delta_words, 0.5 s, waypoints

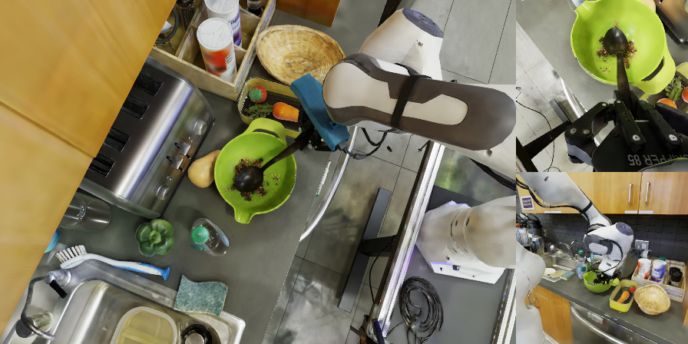R 102 750 239, -39 89 -25, -48 3 88, 18. Camera 871, 0 97 22, 100 0 0

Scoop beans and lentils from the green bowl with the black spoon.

R down 14 near 1 tipaway 1 open 23
